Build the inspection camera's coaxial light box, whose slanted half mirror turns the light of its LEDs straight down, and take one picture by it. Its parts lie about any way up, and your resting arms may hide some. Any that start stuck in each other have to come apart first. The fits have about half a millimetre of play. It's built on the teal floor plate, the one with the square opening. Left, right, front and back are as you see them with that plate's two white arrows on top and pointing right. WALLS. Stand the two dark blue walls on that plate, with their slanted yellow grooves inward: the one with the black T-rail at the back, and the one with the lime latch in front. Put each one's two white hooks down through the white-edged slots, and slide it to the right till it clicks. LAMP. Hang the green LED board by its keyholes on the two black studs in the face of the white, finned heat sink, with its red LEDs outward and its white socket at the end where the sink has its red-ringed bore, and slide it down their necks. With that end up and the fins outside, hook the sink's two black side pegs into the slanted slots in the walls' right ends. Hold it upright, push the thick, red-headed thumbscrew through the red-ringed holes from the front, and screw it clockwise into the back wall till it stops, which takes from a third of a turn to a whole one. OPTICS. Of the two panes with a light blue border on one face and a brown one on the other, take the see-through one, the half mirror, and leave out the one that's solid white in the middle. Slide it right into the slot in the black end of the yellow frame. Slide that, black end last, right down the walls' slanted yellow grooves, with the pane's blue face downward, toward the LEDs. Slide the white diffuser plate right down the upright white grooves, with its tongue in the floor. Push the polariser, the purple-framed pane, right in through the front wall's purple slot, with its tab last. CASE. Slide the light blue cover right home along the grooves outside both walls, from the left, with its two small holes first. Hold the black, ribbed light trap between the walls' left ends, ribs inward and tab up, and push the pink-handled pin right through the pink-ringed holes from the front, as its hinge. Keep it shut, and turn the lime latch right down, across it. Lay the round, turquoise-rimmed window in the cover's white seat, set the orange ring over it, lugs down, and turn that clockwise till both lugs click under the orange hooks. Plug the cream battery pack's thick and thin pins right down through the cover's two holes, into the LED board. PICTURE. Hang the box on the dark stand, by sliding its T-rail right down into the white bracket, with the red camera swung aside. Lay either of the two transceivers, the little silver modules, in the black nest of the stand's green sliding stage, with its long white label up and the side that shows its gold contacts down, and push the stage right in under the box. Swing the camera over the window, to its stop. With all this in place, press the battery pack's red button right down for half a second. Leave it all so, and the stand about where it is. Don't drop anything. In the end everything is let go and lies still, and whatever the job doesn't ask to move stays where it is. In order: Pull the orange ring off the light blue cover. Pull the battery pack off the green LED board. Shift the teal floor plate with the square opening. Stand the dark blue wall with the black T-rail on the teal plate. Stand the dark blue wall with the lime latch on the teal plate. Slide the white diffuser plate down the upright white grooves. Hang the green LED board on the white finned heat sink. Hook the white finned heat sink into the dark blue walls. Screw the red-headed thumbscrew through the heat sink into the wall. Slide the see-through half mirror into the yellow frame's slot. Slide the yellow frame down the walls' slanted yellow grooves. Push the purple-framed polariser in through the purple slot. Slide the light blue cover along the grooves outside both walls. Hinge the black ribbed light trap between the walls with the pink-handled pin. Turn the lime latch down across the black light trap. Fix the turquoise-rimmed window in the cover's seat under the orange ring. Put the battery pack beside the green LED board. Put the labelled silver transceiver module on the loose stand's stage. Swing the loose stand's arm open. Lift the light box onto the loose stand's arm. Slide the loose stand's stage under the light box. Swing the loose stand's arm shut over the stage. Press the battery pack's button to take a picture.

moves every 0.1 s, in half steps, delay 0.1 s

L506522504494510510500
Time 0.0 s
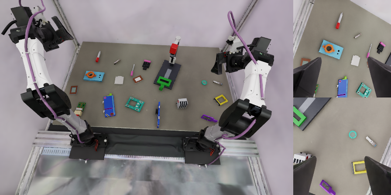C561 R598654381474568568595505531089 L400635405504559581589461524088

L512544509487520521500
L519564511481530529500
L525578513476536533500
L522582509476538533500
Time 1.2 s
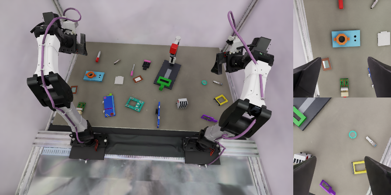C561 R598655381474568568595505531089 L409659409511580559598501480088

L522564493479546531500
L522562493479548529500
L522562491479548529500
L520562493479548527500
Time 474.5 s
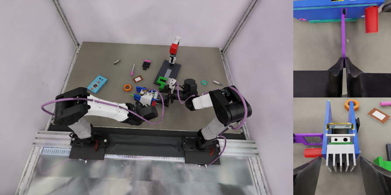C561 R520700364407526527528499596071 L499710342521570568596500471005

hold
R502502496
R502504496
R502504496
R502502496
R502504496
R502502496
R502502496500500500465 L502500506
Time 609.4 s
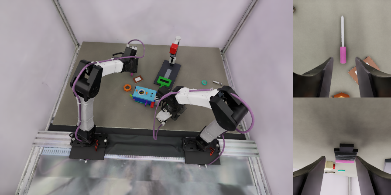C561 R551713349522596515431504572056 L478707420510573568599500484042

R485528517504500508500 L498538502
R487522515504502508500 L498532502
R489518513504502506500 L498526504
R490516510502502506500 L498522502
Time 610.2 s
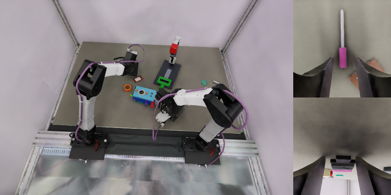C561 R550717350520596517431502572056 L478715420511573568599500484042

R494506508 L496512500
R494506508 L496508498
R496506506 L496506500
R496506504 L496506498
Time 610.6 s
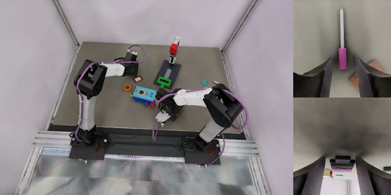C561 R550718351520596518431500572056 L478716420511573568599500484042

R498504502 L496506498
R500504498 L496506498
R500504498
R500504498 L496502498
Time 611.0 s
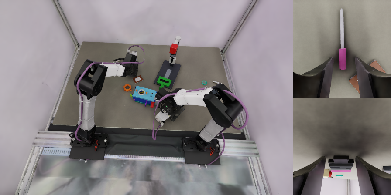C561 R550718351519596518431500572056 L478716420511572569599500484042

R500504498 L496502498
R500504498 L496502498
L496502498
R500504498 L496502498
L496502498
L496502498
L496502498
L494504496
L490504496
L490504496
L492504496
L492504494
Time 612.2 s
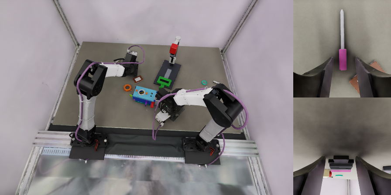C561 R550718351519596518431500572056 L478716420511572569599500485042

L492504494
L492504494
L494504494
L494504494
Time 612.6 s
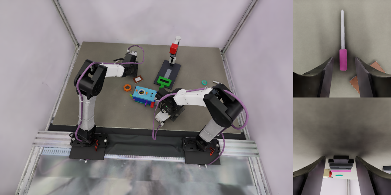C561 R550718351519596518431500572056 L478716420511571569599499485041

L494504494
R500504498 L496504494
R500504498 L498504494
L498504494
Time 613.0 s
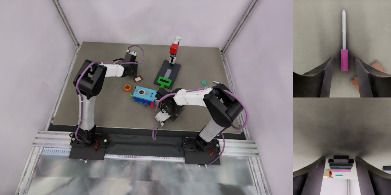C561 R550718351519596518431500572056 L478716420511571569599499485041

R500504498 L500504494
L500504494
R500504498 L500504494
L500504494
L500504494
L500504494
L500504496
L500502496
L500502496
L500502496
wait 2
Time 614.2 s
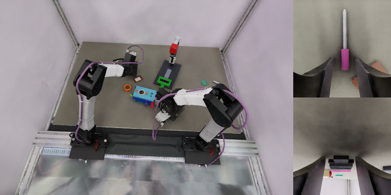C561 R550718351519596518431500572056 L477716420511572569599500485041

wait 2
R500504500498500500460 L502502498498500500460
R500504500498500500460 L502502498498500500460
R498504498498500500468 L502502500500500500472
R498502494496500500488 L500502502500500502489
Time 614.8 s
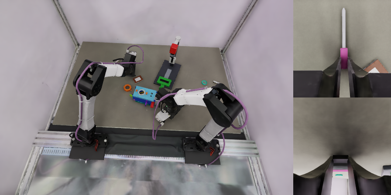C561 R550718352520596519431500573026 L477716419511572568599499485012

R498502494496500500488 L502502504502500502489
R498502494496500500488 L500502502500500502489
R498502494
R498502494
R498502494
R498502494
R498502494
R498502494
R498502494
R498502494
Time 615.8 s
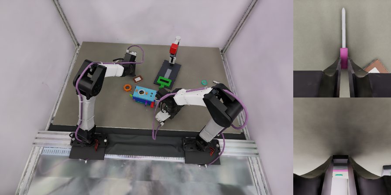C561 R550718352520596519431500573026 L477716419511573568599500485012

R498502494
R498502494
R498502494
R498502494
R498502494
R498482494
R498464494496500502490
R498448496498506510490
R500434498503510516490
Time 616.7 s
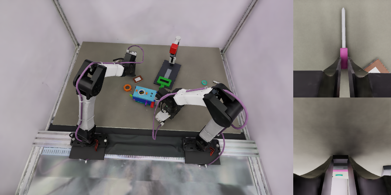C561 R550717351519597517431501573026 L477716419510573568599500485012

R502422502509518526490
R504416508514524533490
R504414508512530537490
R504418506510534542490
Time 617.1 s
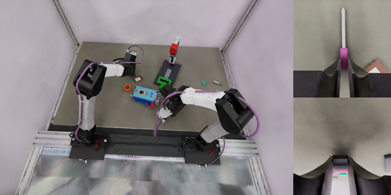C561 R552709352507598519439489579026 L477716419510573568599501485012

R498420502508534544490 L500482502
R492418504508532546490 L500462502
R482414507508532548490 L494448494496508502490
R476412509508532550490 L489434488492514504490
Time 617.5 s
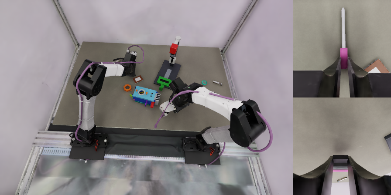C561 R553699352489597522458476587026 L476716419509575566599503484012

R467412512506530550490 L481420477486526507490
R461412512504530552490 L474404467482536507490
R449410516503528554490 L470390461478544505490
R439410519501528556490 L472378459480550503490
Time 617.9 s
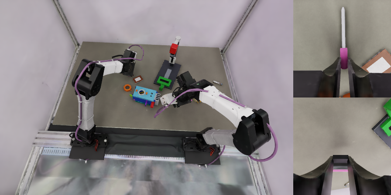C561 R550692354474593525474468591026 L471713414508583555596508473013

R423408524501526556490 L478368465484554497490
R411406526501526558490 L482360467488556491490
R399410531501524556490 L487360475493554484490
R394416537501522554490 L491362478497552480490
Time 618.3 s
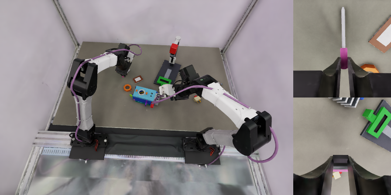C561 R540683357456586527495468594026 L464705408515593535587505450013

R396422535500518550490 L497374482501546480490
R392424535500514548490 L501380484503544478490
R390422537502512546490 L501384486505542476490
R382420540504512546490 L499384486505542474490
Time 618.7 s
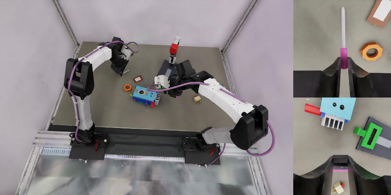C561 R530680361447580527506472596026 L461699404522595523578498437013

R380422540504510546490 L497388488507540470490
R378422540504510546490 L497392488506540468490
R378422540504510546490 L501400486506540468490
R376424542506508546490 L503406486506540466490
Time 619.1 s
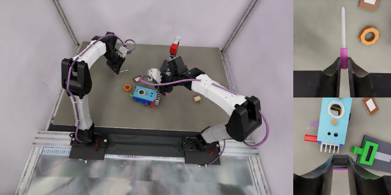C561 R516678365438573527514477596026 L457692402531594514567489427013

R374426540506508546490 L505414488506540464490
R374426540506506546490 L505424488506540462490
R372428540504506546490 L501434486506540456490
R372430540504504546490 L501436484506542452490
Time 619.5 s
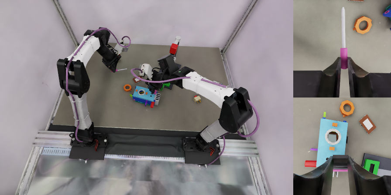C561 R502678369430566527520482596026 L454686400542591505553480418013

R397428531508504540490 L507440488508534456490
R411430524508502538490 L512440491514534451490
R421434520508500534490 L516440489515534445490
R417440520508500534490 L515442485519534439490
